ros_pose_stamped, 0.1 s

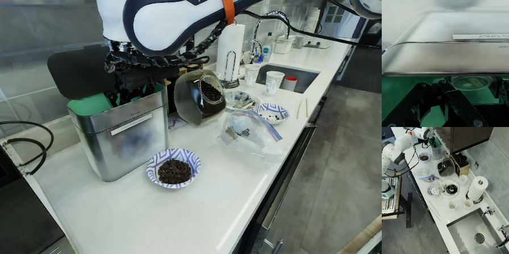R 575 493 145, 18 3 -98, -32 95 -3, 50. Camera 78 559 412, 74 -38 -55, -45 -89 0
pose: {position: {x: 0.5751, y: 0.4933, z: 0.1452}, orientation: {x: -0.162, y: 0.982, z: -0.001, w: 0.092}}
gripper: {position: 0.0504}

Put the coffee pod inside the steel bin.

pose: {position: {x: 0.5770, y: 0.5055, z: 0.1069}, orientation: {x: -0.175, y: 0.984, z: 0.008, w: 0.042}}
gripper: {position: 0.0106}
